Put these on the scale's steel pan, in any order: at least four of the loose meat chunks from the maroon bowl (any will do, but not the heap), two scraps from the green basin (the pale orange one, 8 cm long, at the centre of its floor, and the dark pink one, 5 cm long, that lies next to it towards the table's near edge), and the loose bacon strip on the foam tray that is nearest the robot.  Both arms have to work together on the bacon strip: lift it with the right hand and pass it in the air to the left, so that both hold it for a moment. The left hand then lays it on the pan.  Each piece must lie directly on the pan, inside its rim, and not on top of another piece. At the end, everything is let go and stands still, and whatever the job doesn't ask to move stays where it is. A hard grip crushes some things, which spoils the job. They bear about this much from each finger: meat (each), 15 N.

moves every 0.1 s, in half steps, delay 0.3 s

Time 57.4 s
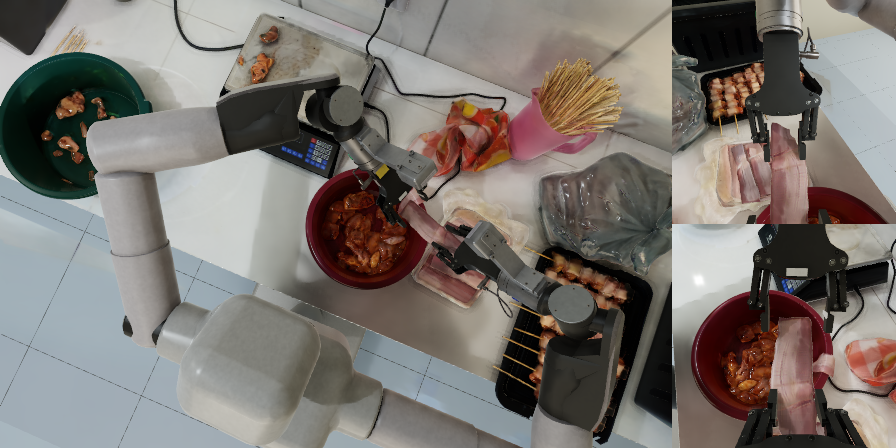C583 R553704267446570547566500575035e592688162 L540702279557564449433500426060e422656294

L509510490
L507508490
L504504494500500500495
L503500497500500500495
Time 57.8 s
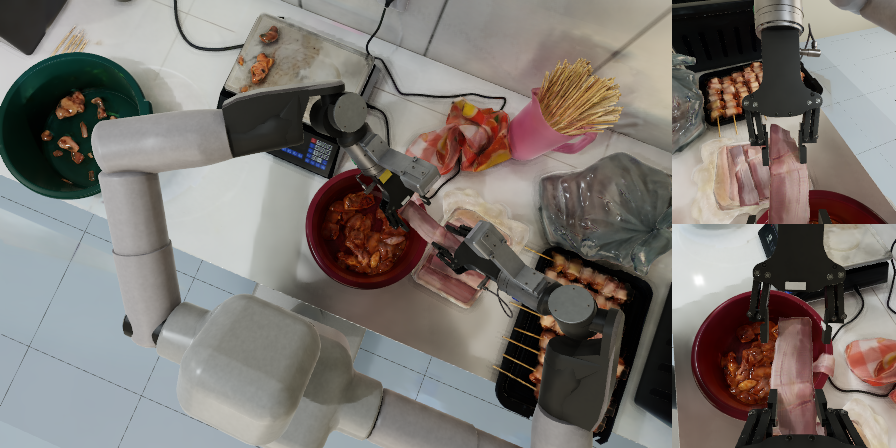C583 R553704267446570547566500575035e592688162 L542704277557564449433500426060e424656294

L501500497500500500495
L501500497500500500495
L501498497500500500495
L501498497500500500495
